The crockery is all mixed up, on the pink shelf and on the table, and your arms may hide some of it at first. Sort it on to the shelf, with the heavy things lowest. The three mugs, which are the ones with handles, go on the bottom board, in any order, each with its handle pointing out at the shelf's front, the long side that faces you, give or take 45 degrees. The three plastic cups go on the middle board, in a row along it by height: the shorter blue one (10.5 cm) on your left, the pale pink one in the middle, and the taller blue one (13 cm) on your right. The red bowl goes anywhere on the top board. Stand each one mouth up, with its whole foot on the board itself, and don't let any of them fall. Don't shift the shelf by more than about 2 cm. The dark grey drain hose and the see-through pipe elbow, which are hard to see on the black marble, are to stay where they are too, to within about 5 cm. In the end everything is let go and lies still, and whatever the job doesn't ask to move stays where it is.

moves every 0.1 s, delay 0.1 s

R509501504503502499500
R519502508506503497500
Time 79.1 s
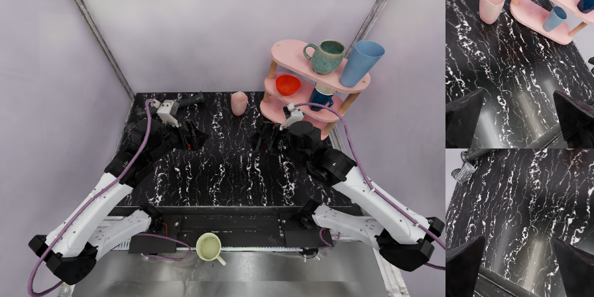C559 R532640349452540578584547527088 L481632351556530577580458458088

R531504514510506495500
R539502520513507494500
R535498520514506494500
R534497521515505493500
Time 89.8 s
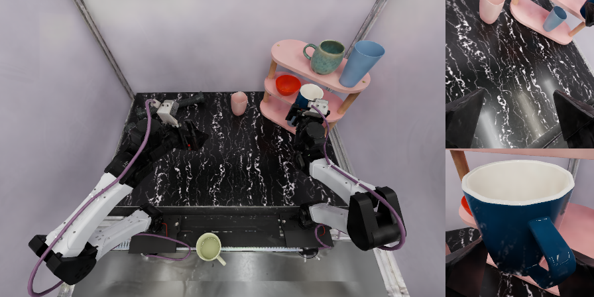C559 R581641389524485596597504477075 L481632351556530577580458458088

R466536518492505498490
R465531523493505498490
R476518517496504499490
R475514518498503499490
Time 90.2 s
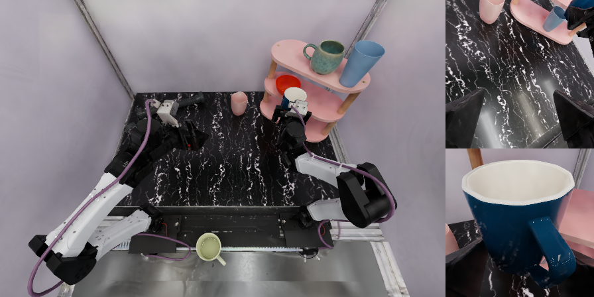C559 R569648394526489596596502474075 L481632351556530577580458458088

R474516519498503499490
R466522525497502498490
R469526521495500497490
R470530520494501497490
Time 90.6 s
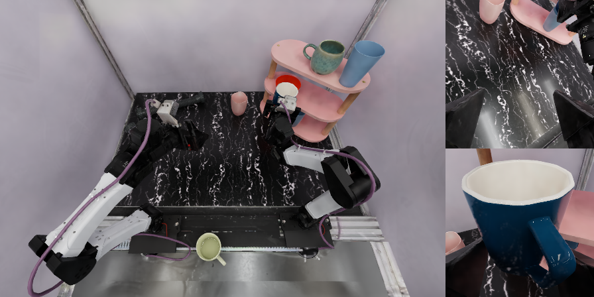C559 R561648400530486594595505471075 L481632351556530577580458458088

R472530520494502497490
R466532526495503497490
R470533520494501496490
R473540519493503495490
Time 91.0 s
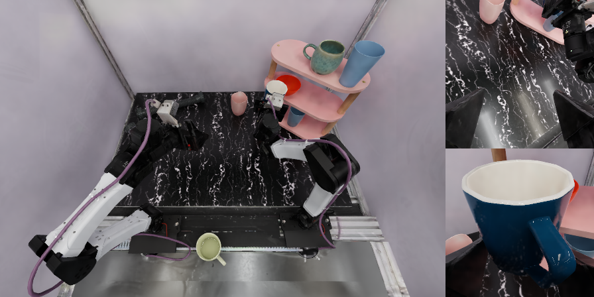C559 R553651407533485593594506468075 L481632351556530577580458458088

R477544518492505495490
R476546523493506496490
R477556522492507495490
R482562519492509495490
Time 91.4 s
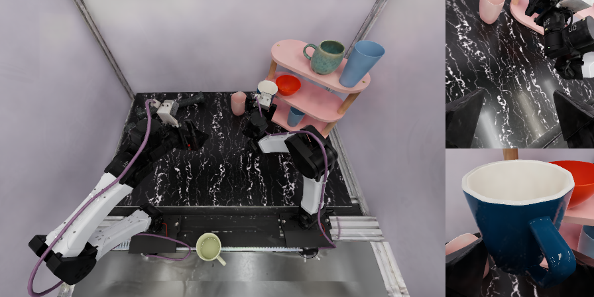C559 R546657413539485591592508462075 L481632351556530577580458458088

R487562516492510495490
R492562514492511495490
R495557511492510495490
R496552508492509494490
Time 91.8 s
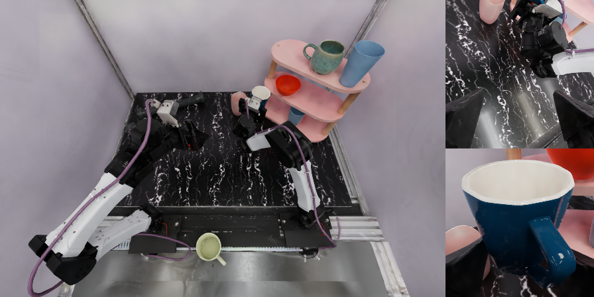C559 R543670419549487586587508451075 L481632351556530577580458458088

R496544505492506494490
R496541504491504493490
R495538504491503493490
R494538504491502492490
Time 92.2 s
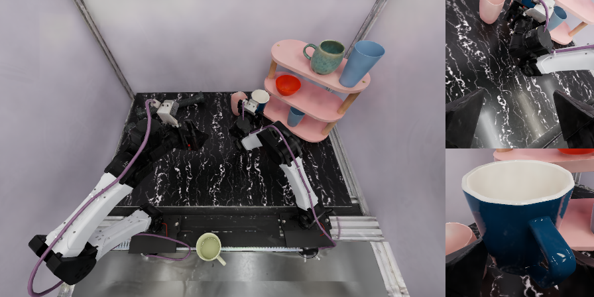C559 R544676421558487580582511443075 L481632351556530577580458458088

R494539504490501491490
R495537502489499491490
R497533503489498491490
R499528504490497491490
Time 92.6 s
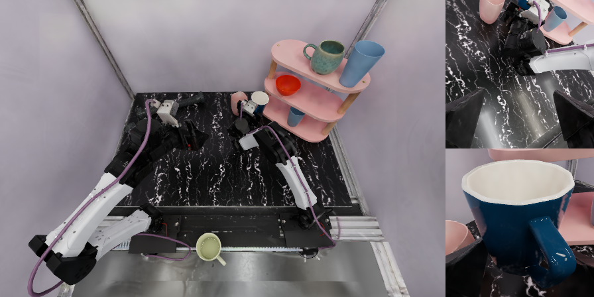C559 R544680422562487578579511439075 L481632351556530577580458458088

R501527506490497491490
R503529508490497491490
R500529507489496491490
R500530507489496491490
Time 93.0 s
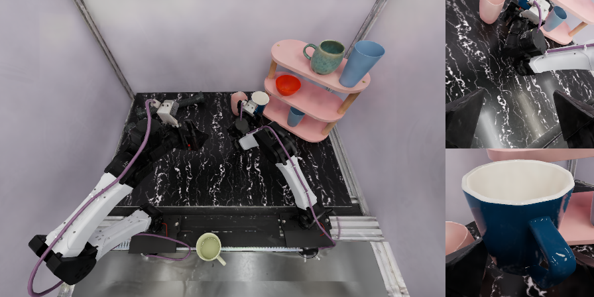C559 R544680422562487577578512439075 L481632351556530577580458458088

R500530506489496490490
R499530506489496490490
R499530506489496490490
R499530506489496490490
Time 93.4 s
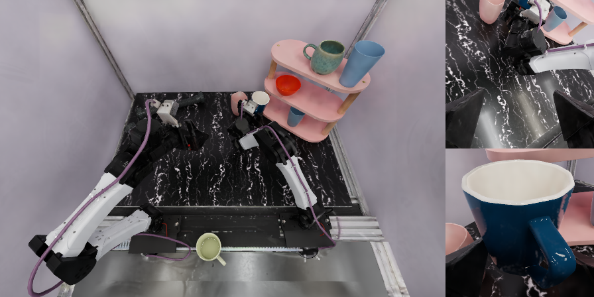C559 R544680422562487577578512439075 L481632351556530577580458458088

R498528506489496490490
R498522505491496492490
R497513503493497494490
R497506501496498496490
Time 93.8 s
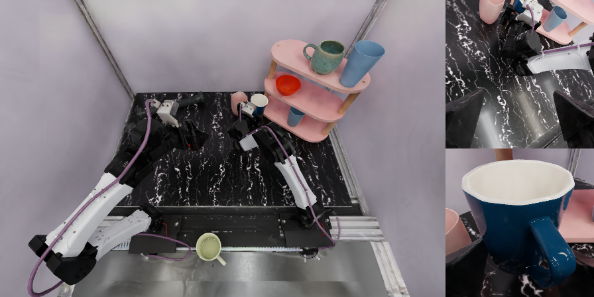C559 R545686424560489579580504440075 L481632351556530577580458458088

R499503499497499498490
R501502498
R501502497
R501499497
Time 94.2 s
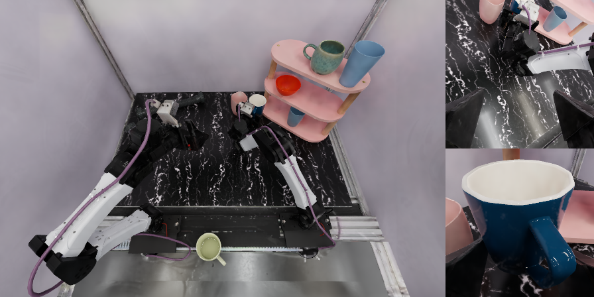C559 R544688424558490581581498442075 L481632351556530577580458458088

R501496498
R501496498
R501496498
R501495498
R501495499
R501495499
R506492501504501503490
R512489504506501504490
R511489504505501503490
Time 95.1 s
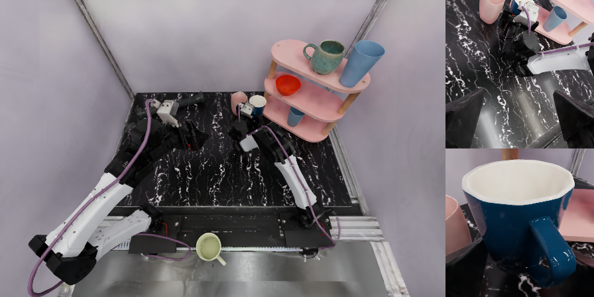C559 R544688424558490581581499442075 L481632351556530577580458458088

R510489504504501503490
R505489504503500502490
R501490503503499501490
R500489502
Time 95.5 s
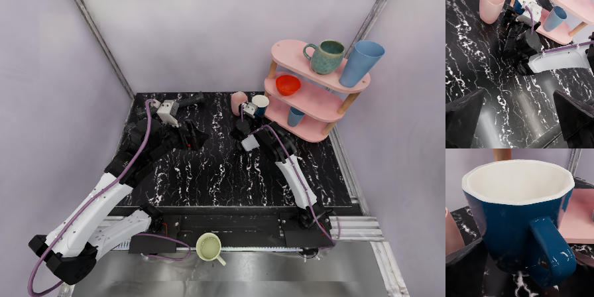C559 R547688424560490580580501440075 L481632351556530577580458458088

R500489502
R500490502
R500491502
R504492505
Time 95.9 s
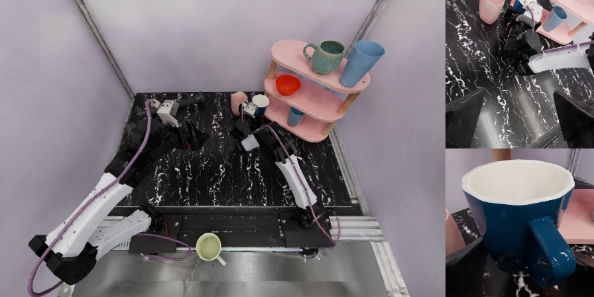C559 R547687424560489580580503440075 L481632351556530577580458458088

R509494507
R513498509
R516501510
R519503513
